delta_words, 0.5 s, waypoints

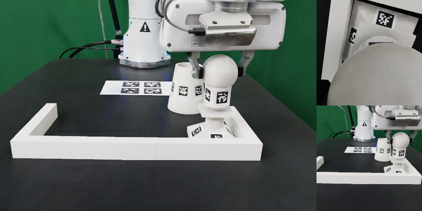R 104 117 493, 0 100 1, -96 0 -27, 59. Camera 249, 1 35 94, 100 -3 0

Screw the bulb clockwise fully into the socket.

R right 1 down 5 away 1 cw 62 close 41
